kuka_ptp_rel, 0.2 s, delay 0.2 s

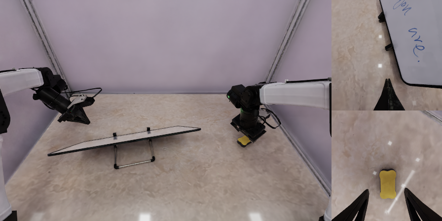R joints 18 114 82 -53 19 77, 385 -332 46, 17 -29 -94, -86 -50 0, 68. L joints 5 127 106 -75 39 95, 417 333 95, -2 -63 -78, -100 -2 5, 0. Camera -86 2 583, 76 0 -65, 0 -100 -1

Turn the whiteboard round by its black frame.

R: PTP_REL {A1 -0.02, A2 -0.05, A3 -0.08, A4 0.07, A5 0.00, A6 -0.04}
R: GRIP(68.1)
L: PTP_REL {A1 0.01, A2 0.05, A3 0.10, A4 -0.03, A5 -0.02, A6 0.00}
